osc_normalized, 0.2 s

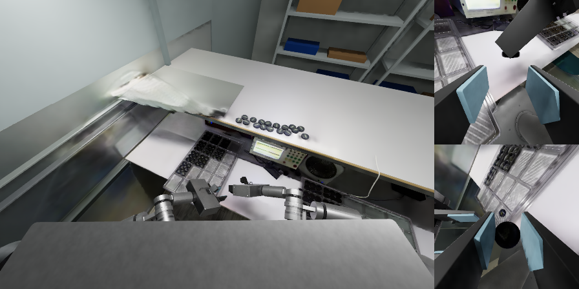R 347 -84 146, 34 65 -68, 27 -76 -59, 28. L 318 -21 154, 30 -73 -62, -86 -49 16, 44. Base. Camera 74 -1 839, 62 -1 -79, -1 -100 0

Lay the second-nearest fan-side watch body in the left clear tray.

[-0.035, 0.061, -0.004, 0.029, 0.027, 0.044, 0.44, 0.040, -0.123, -0.047, -0.013, -0.009, -0.006, -0.08, 0.000, 0.000, 0.000]
